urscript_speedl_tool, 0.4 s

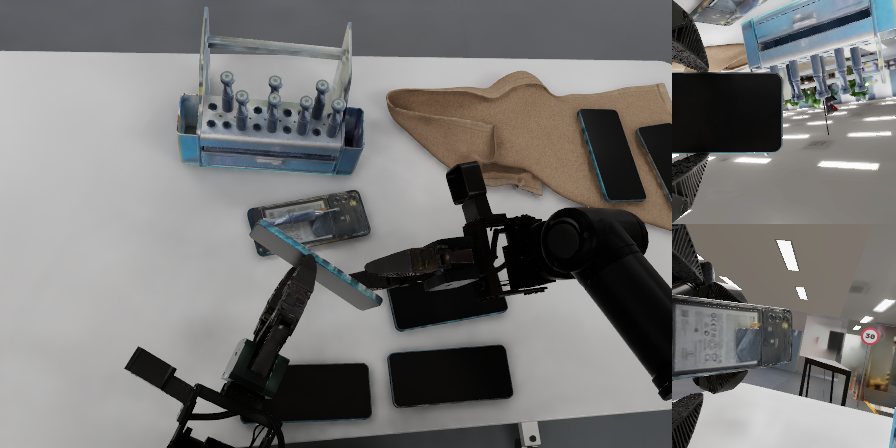R 121 747 255, -98 -7 -20, -10 98 16, 94. L 80 739 273, 39 -11 91, 11 -98 -16, 74. Camera 889, 14 91 39, 99 -15 0

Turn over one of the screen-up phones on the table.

speedl(in_tool([-0.013, -0.001, 0.012, 0.00, 0.01, 0.01]), a=5) # right
rq_move(106) # right
speedl(in_tool([0.000, 0.000, 0.000, 0.00, 0.00, 0.00]), a=5) # left
rq_move(105) # left
